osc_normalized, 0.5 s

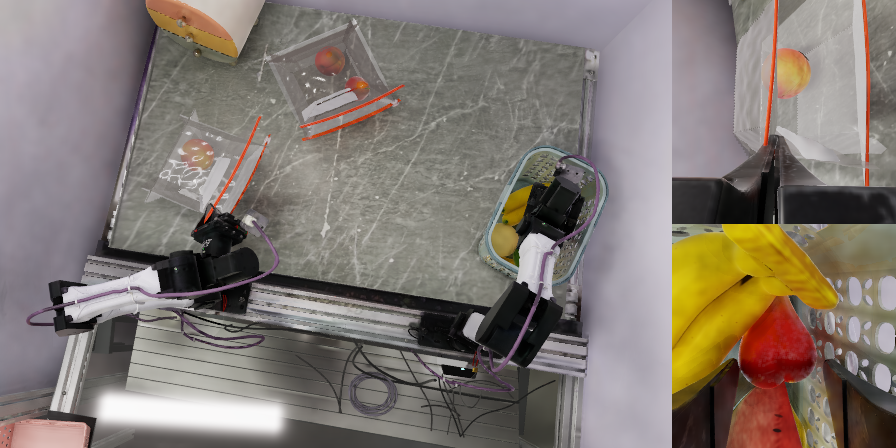R 305 -472 61, 48 -45 -75, -28 -89 36, 61. L 172 289 181, 93 13 -35, -18 -67 -72, 2. Camera -52 -11 1371, 19 3 -98, 17 -99 0

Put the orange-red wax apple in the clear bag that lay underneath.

[-0.002, 0.003, -0.022, 0.000, 0.000, 0.000, -0.32, 0.000, 0.000, 0.000, 0.000, 0.000, 0.000, 0.99]
